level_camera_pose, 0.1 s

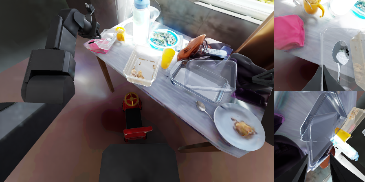R 541 404 296, -65 66 37, -74 -66 -13, 38. L -201 373 556, 35 81 47, 92 -18 -36, 1. Base. Camera 558, 0 86 50, 100 -1 0
R635601324435566537426434487038 L450593389535581547592482464001 B500500500

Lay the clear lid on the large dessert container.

R634608326434566536427433488038 L450593389535581547592482464000 B500500501
